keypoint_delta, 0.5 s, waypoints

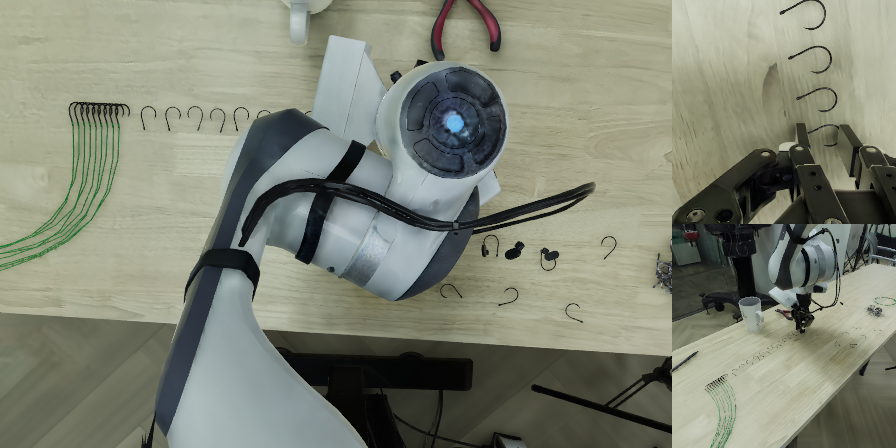R 68 736 5, 0 100 0, 25 0 97, 28. Camera 751, -2 99 -15, 100 2 0

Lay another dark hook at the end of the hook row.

R501489496493499474504500525
